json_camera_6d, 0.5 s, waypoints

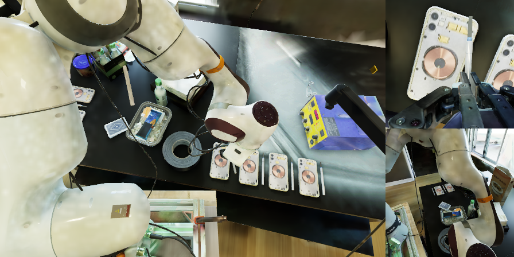R 155 115 792, -5 44 90, 99 -10 11, 8. Camera 809, 4 -44 -90
{"arm": {"position": [0.155, 0.115, 0.792], "rotation": [-0.137, -0.894, 0.426, 0.989, -0.100, 0.108], "gripper": 0.008}}

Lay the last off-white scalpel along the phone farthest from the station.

{"arm": {"position": [0.169, 0.134, 0.810], "rotation": [0.177, -0.878, 0.445, 0.984, 0.174, -0.048], "gripper": 0.000}}
